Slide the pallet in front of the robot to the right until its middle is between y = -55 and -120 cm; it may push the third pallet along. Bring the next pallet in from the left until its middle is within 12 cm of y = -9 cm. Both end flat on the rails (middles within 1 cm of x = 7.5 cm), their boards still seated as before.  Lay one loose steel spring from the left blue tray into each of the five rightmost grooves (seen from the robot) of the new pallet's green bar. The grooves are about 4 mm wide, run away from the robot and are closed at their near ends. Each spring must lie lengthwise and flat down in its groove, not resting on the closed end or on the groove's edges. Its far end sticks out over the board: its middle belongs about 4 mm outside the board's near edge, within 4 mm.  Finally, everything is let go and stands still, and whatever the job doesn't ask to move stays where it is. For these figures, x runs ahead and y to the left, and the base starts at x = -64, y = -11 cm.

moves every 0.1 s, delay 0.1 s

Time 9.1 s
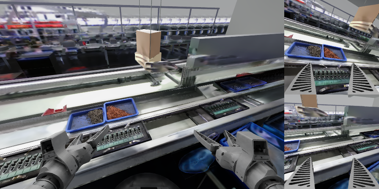C533 R569603330501536593600501498119e544561169 L443603334505535594594466507119e451562170 E500533

B523497490
B522498490
B522498490
B522498489
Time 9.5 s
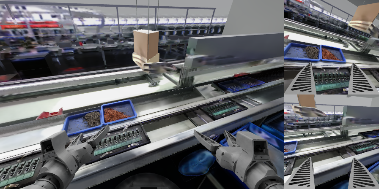C532 R574602335501536593600501498119e549560173 L448603338505535594594466507119e456561174 E500533

B522497489
B522497489
B522497489
B522497490
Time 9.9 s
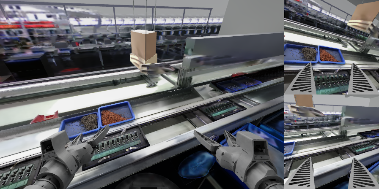C533 R575604339501536593600501498119e550563178 L448605343505535594594466507119e456563178 E500533

B522497490
B523497490
B523497490
B518498492
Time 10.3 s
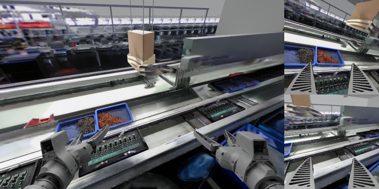C533 R574608336501536593600501499119e550566175 L448608339504535594594466508119e457566174 E500533

B512498495
B507499498
hold
hold
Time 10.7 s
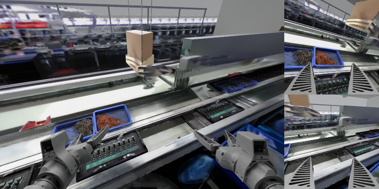C532 R576600334500536593600501499119e552558173 L449600336504535594594466508119e459558172 E500533

hold
hold
L495504498498499500460
L490509496496499499460
L477520493492497498460e485508503
